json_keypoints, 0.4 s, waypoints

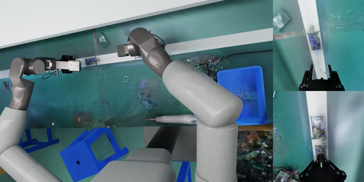R 484 -55 32, 0 0 -100, 100 -8 0, 3. L 477 393 65, 1 0 -100, -98 17 0, 46. Camera 384 -231 895, -8 33 -94, -11 -94 -32
{"right": {"points": [484.3, -54.5, 152.1, 472.7, -53.6, 32.1, 496.0, -55.6, 32.1]}, "left": {"points": [476.7, 392.5, 185.0, 445.0, 398.4, 64.8, 509.7, 387.1, 65.1]}}

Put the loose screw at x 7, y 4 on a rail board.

{"right": {"points": [485.3, -53.5, 150.5, 469.0, -52.2, 30.4, 503.1, -55.2, 30.6]}, "left": {"points": [476.5, 392.4, 184.9, 444.6, 398.4, 64.7, 509.6, 387.0, 65.0]}}
